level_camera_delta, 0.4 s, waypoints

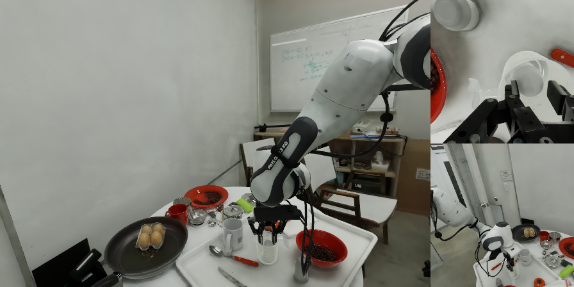R 152 523 628, 1 100 -1, -100 1 2, 40. Camera 606, -2 24 97, 100 6 0

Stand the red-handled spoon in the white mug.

R450444497507451494492
